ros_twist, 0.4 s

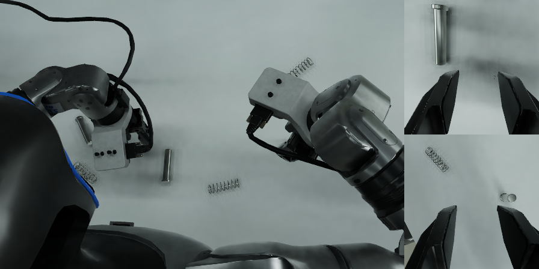R 204 -152 123, 10 46 -88, 88 -45 -14, 38. L 228 110 40, -18 -5 -98, -13 99 -3, 36. Camera -3 -198 708, 34 26 -90, 9 -96 -25

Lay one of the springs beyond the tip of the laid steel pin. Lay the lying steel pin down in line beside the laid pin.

right_twist: {linear: {x: -0.021, y: 0.088, z: -0.052}, angular: {x: -0.27, y: 0.15, z: 0.56}}
right_gripper: {position: 0.037}
left_twist: {linear: {x: 0.057, y: 0.232, z: 0.013}, angular: {x: 0.22, y: -0.22, z: 0.73}}
left_gripper: {position: 0.037}
